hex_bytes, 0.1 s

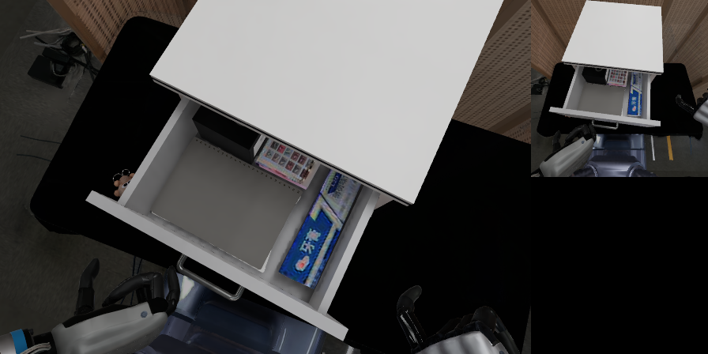R 208 436 -63, 21 93 29, -67 -8 74, 88, tips -12 82 133, -18 155 142, -21 85 84, -35 80 71, -51 87 61. L -171 491 0, -19 68 70, 93 35 -8, 83, tips -17 86 131, -11 154 137, 6 84 83, 22 84 71, 39 90 64. Camera 1050, 0 97 24, 100 0 0

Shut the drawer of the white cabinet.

8008008008008008000308008008008008008008008008008008008008008008008048017FC800800800114800800800800800800800800800800800800800800800
